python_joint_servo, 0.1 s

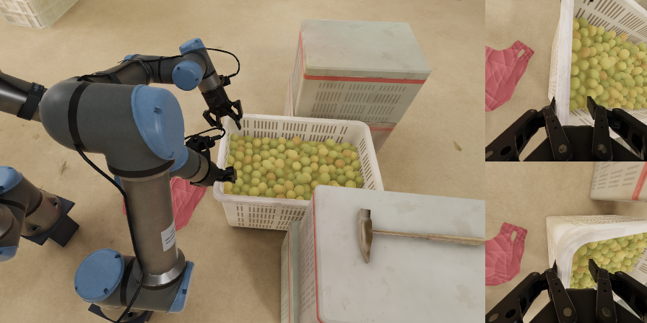R joints -74 -114 -93 -80 66 1, 595 -162 284, -3 -48 -88, 52 -76 39, 57. L joints -147 -108 -113 -24 103 -79, 401 -272 287, 45 -14 -88, 52 -76 38, 57. Camera 42 -585 1073, 48 32 -82, 56 -83 0
right.servo_j([-1.297, -1.984, -1.615, -1.401, 1.160, 0.019])
right.gripper.move(0.057)
left.servo_j([-2.566, -1.879, -1.975, -0.416, 1.792, -1.386])
left.gripper.move(0.057)

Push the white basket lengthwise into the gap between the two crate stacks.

right.servo_j([-1.307, -1.982, -1.610, -1.403, 1.146, 0.014])
right.gripper.move(0.056)
left.servo_j([-2.569, -1.879, -1.964, -0.410, 1.790, -1.389])
left.gripper.move(0.056)
